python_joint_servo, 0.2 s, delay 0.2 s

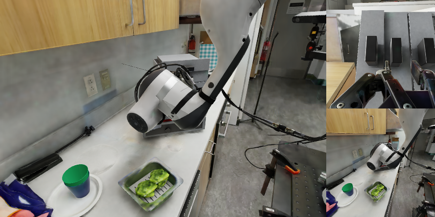R joints 10 32 11 -114 -88 79 55, 595 -82 309, 20 -98 3, 1 -3 -100, 38. Camera 241 512 545, 53 -70 -47, -80 -59 -3
arm.servo_j([0.172, 0.550, 0.187, -1.990, -1.542, 1.386, 0.969])
arm.gripper.move(0.038)

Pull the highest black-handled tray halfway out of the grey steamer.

arm.servo_j([0.139, 0.485, 0.180, -2.068, -1.563, 1.452, 0.975])
